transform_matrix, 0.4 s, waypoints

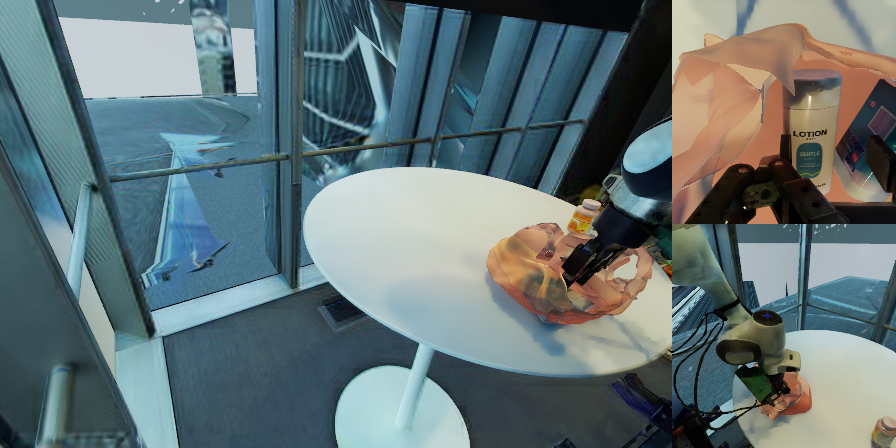R 443 -82 58, 14 13 -98, 0 99 13, 57. Camera 226 562 449, 76 -41 -51, -44 -89 6
matrix: -0.990 -0.003 0.142 0.443 0.015 0.992 0.127 -0.082 -0.142 0.128 -0.982 0.058; gripper: 0.057

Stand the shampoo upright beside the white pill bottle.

matrix: -0.989 -0.014 0.145 0.440 0.007 0.990 0.141 -0.092 -0.146 0.140 -0.979 0.048
